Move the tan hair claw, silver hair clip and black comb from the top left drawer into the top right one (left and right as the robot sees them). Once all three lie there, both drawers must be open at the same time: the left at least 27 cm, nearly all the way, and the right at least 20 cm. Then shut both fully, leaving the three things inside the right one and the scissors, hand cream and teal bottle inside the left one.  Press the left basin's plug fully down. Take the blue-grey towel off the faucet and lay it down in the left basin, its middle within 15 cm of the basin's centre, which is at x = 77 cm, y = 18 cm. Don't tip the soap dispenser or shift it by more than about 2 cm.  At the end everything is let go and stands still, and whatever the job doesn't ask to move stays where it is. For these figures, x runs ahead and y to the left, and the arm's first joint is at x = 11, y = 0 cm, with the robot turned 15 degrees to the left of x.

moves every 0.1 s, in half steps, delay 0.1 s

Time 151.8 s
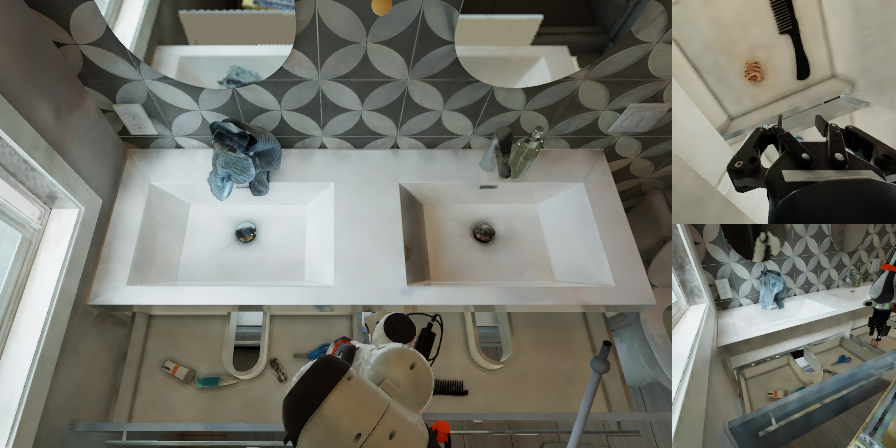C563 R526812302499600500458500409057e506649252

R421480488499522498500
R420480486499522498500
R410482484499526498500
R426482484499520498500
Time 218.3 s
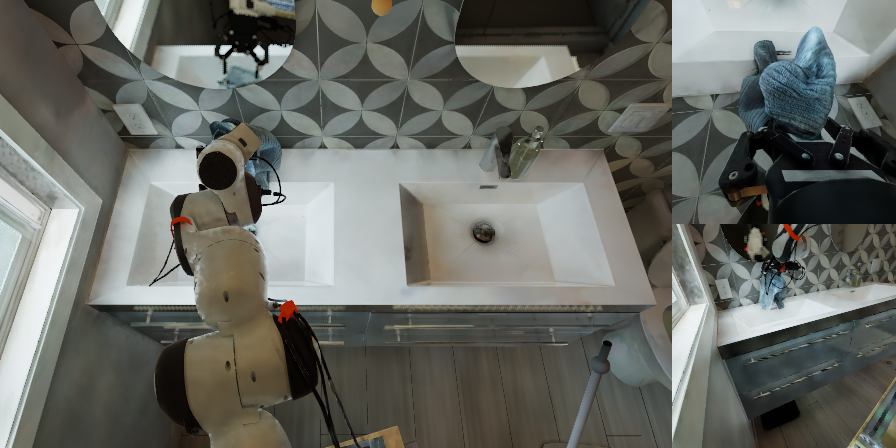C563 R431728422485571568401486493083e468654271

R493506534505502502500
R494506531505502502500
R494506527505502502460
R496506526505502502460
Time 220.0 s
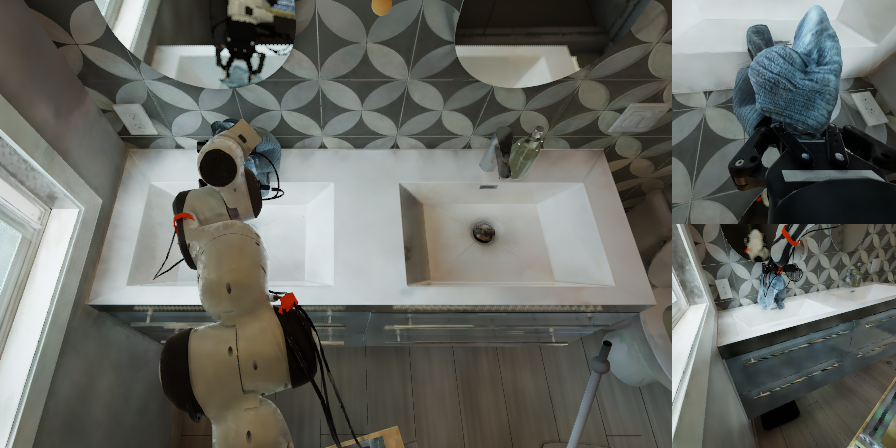C563 R430727427485569571401484494053e467657275

R503392486
R502378480
R502370475
R501358471495498498490
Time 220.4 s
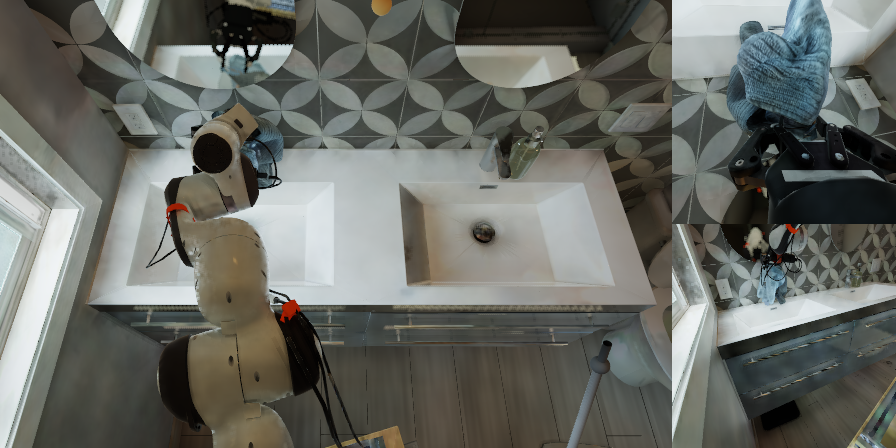C563 R430711428485568572401484495053e468654271

R501350467495498498490
R500344465494496496490
R500342463495496498490
R498388470495496498490
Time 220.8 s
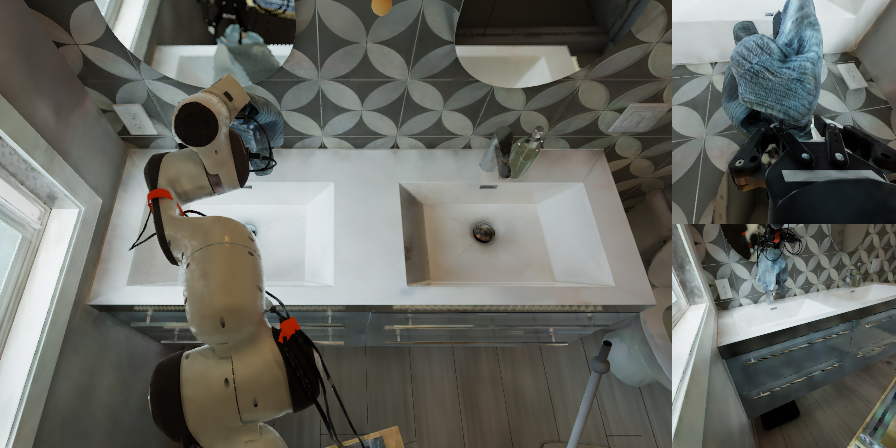C563 R430688425486568572401484496053e468649266

R499438477495494498490
R498482486495494498490
R498504490495494498490
R498508490495494498490
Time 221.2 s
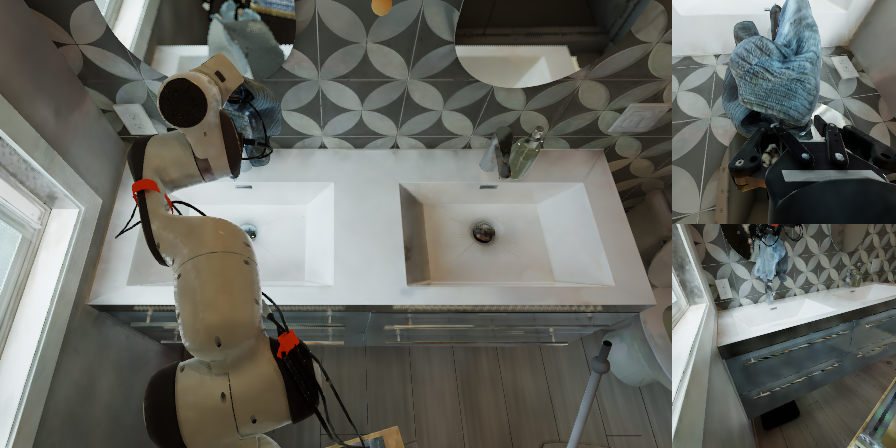C563 R430680423486568572401484496053e468647263

R496506491495494498490
R497502493
R498498494
R498496496
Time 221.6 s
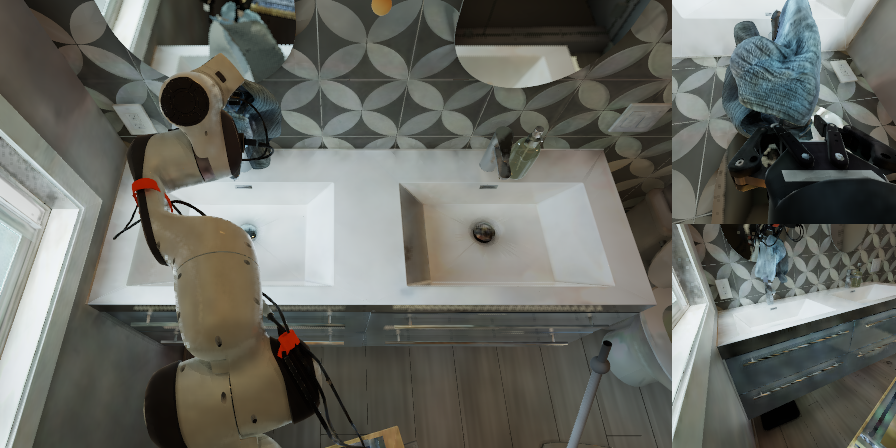C563 R430681423485570570401485494053e468648263

R501494497
R501496497
hold
hold
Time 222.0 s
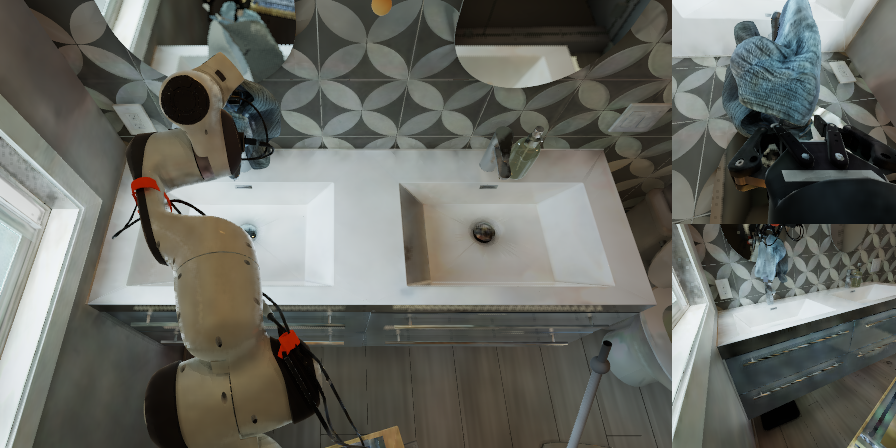C563 R430681423485570570401485494053e468647263

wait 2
R501472491
R500446485
R493436459498500501490
R488436436
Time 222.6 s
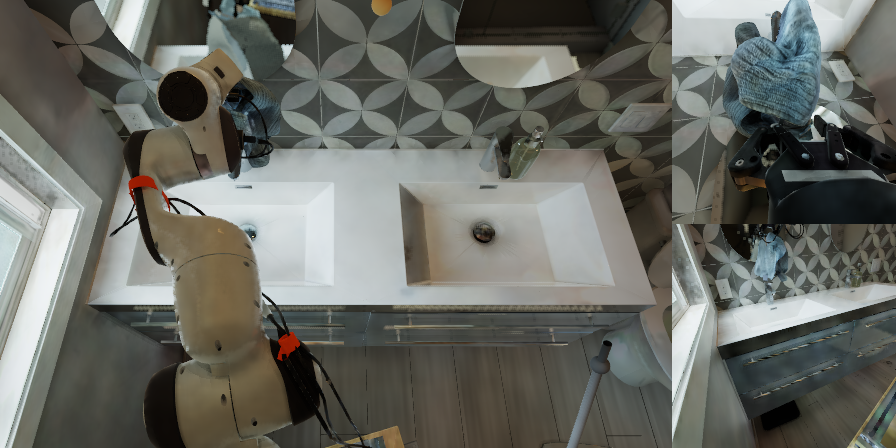C563 R430674420485570570401485494053e468646260

R484446418496500502490
R491470432
R493496423
R494514415496502502490
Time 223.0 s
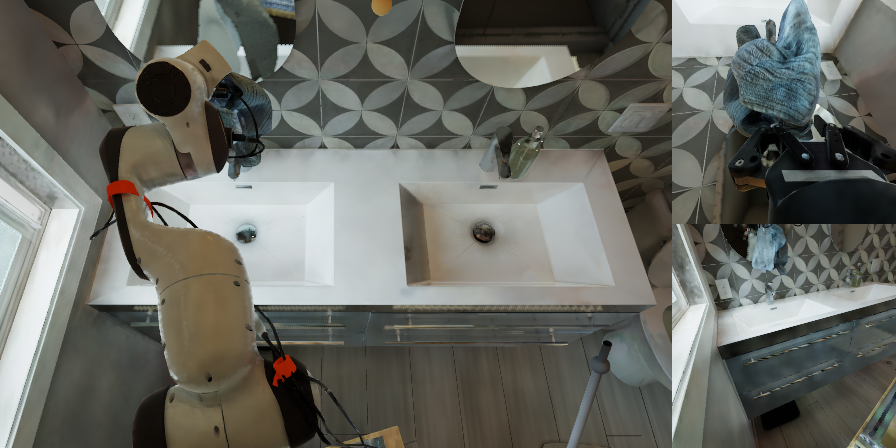C563 R427666412484570569402484493053e468642253

R491524402
R494520415496502502490
R495524413
R495532413
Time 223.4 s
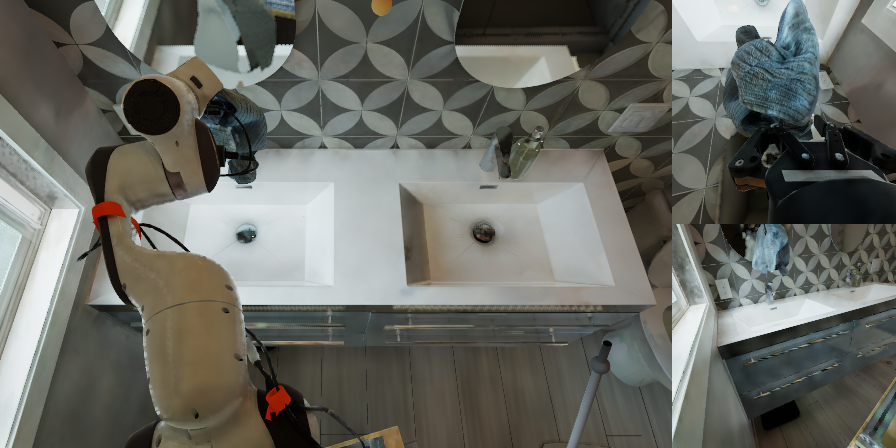C563 R424668400483573566402484492053e468638244

R493542407499504503490
R496538424
R498552434
R500568444502504504490
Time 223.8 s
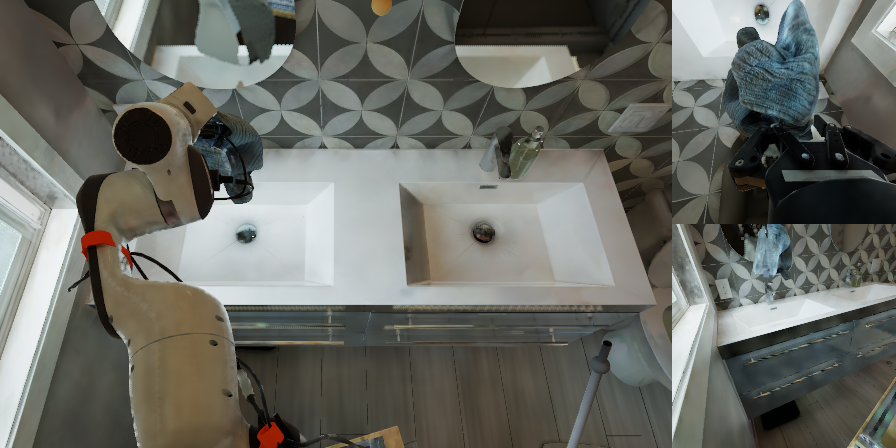C563 R422673389483574565402484492053e468636235

R498584449501504506490
R500570459502504506490
R501574471502504506490
R503578481502504504490
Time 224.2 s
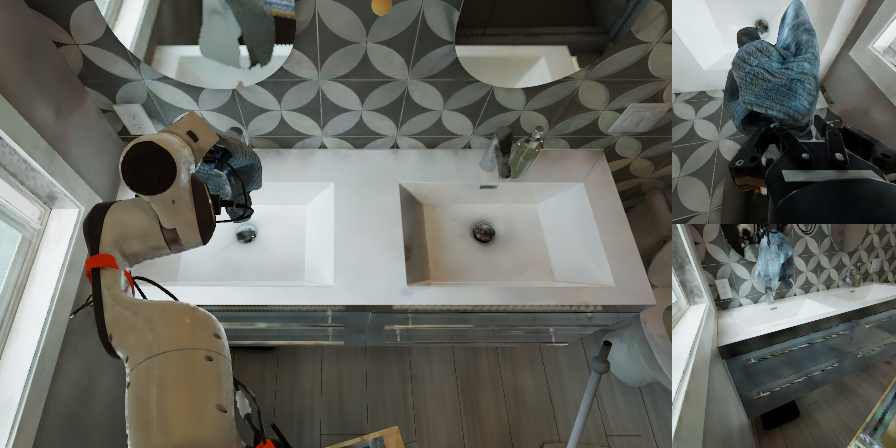C563 R421685384482575563402483492053e468635230

R503588488
R503572492503504503490
R498576496502504506490
R496580502502504506490
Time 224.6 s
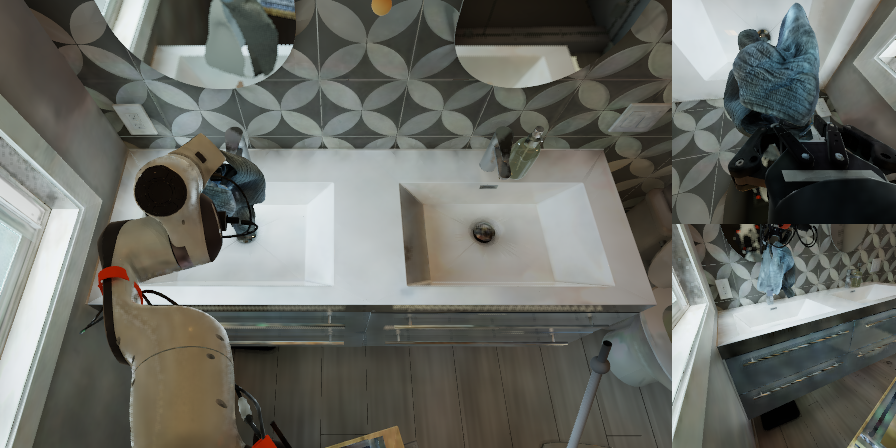C563 R422698381482576562402483492053e468635231

R495592504502502506490
R493578505502502506490
R494580507502502506490
R494582507502502506490
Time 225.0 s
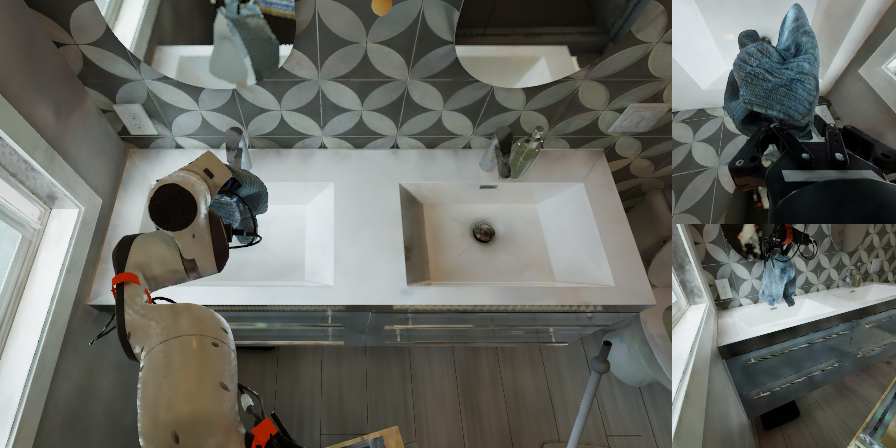C563 R422709381482577562402483493053e468636234

R493590505
R493576505
R493580505502502504490
R494584507
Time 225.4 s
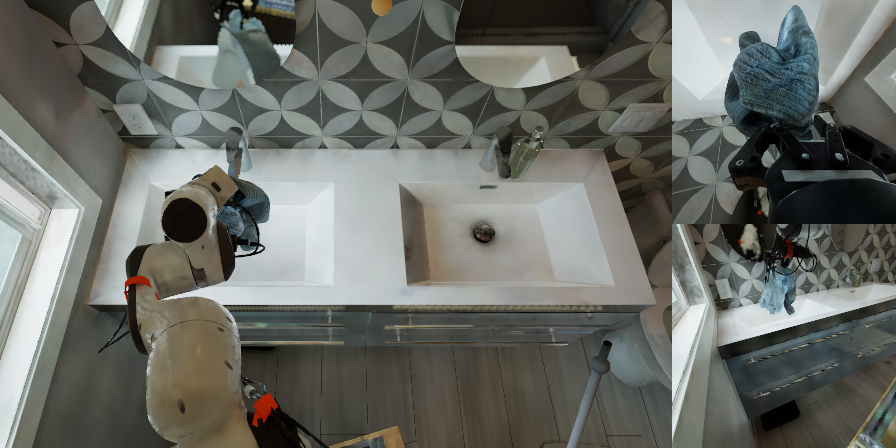C563 R422722381481577560402481493053e468637240

R492592508
R492576508502502504490
R492580508
R493582509500502504490
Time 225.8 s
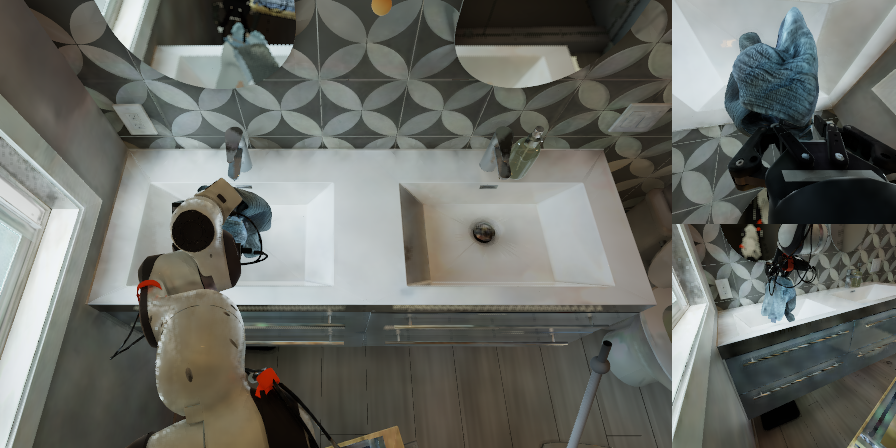C563 R421733381481578559402481493053e467639245

R493568509
R494578511499502503490
R493584514498504501490
R491592515496504500490
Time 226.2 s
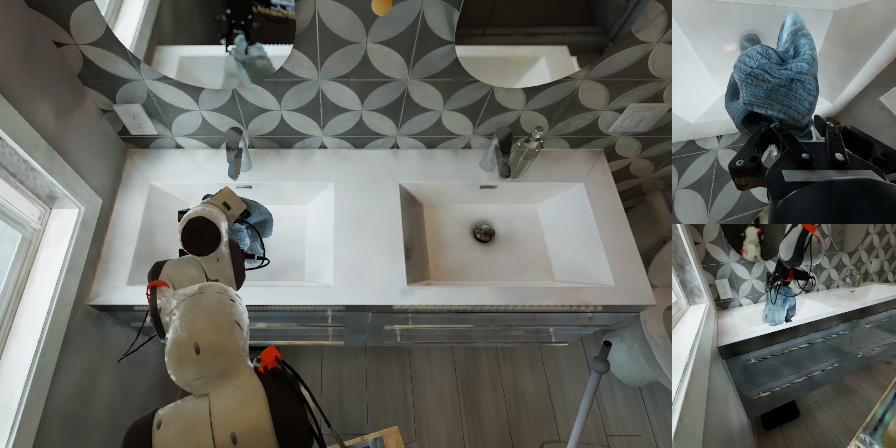C563 R422744382481580557402481493053e467642252

R486598519496504500490
R484598524496502500490
R484600529496502500490
R484600529496502500490
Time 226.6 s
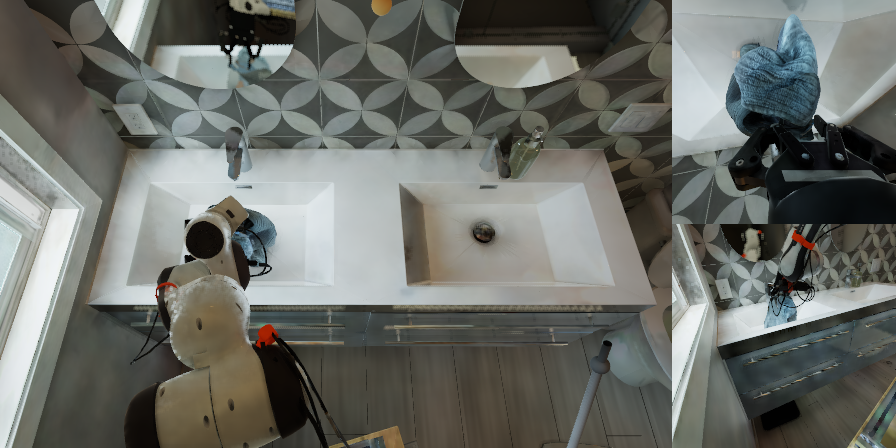C563 R421759382482583553402483494053e464646260

R487602530496504500490
R486596528496504500490
R486586528
R487572525500502500490
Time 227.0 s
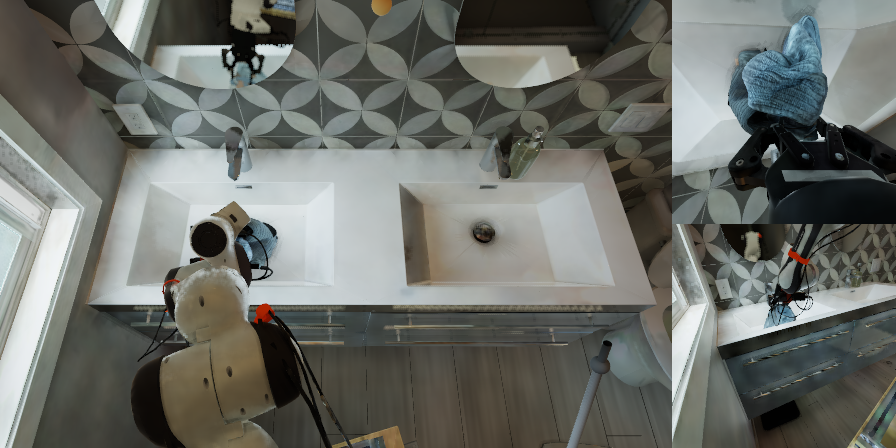C563 R420773384483586548401484495053e462652268

R488550523
R491542519502502499490
R492536517
R491534515502502499490
